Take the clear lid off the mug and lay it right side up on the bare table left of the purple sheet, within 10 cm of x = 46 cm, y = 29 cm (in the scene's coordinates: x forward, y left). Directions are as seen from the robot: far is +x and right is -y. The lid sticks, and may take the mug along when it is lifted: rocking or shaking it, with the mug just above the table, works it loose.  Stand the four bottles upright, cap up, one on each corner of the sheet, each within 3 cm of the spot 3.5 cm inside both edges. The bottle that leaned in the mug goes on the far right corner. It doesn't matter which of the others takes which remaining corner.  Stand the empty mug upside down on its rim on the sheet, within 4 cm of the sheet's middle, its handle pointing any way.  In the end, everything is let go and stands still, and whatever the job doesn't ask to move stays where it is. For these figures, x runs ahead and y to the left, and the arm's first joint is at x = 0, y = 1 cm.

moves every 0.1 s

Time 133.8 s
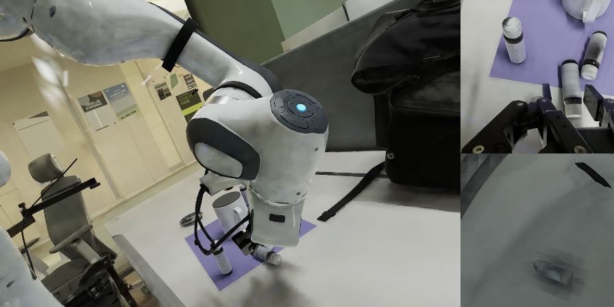C512 R483578386464573558585501552042e429439357

R509499505504500501500
R508500505504500501500
R507501504503501501500
R505502503
R503502502
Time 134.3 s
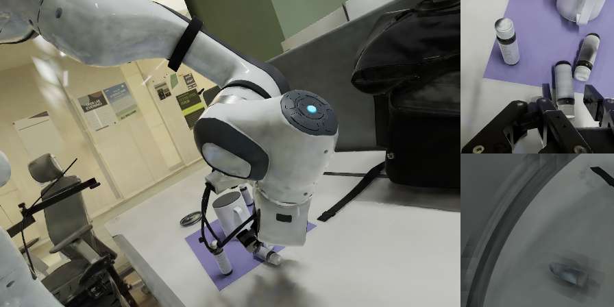C512 R485578387463571560585500552042e431441356

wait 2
R499498500
R499498500
R498498500
R498498500
R498498500
R498498500
R498498500
R497500504503500502500
R496501507506500503500
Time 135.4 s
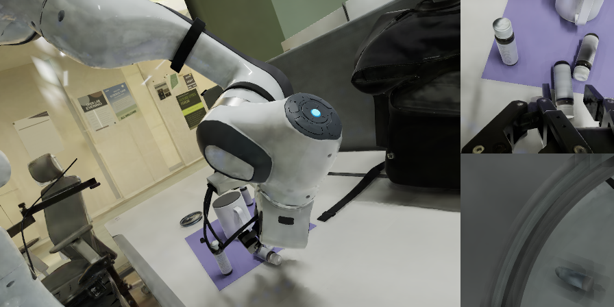C512 R485578387463570561585500552042e432442356

R495507513510500506500
R495513516513500507500
R499516513511500507500
R502521509508500505500
R505521505505500503500
